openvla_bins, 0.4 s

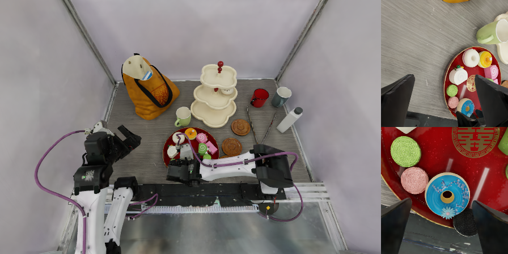R -18 211 801, -16 -8 98, 96 -24 13, 85. L -259 68 702, 0 -40 92, 79 -56 -24, 86. Camera 854, -2 -50 -87

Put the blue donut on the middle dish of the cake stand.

128 131 136 128 127 127 255 128 128 128 128 128 128 255
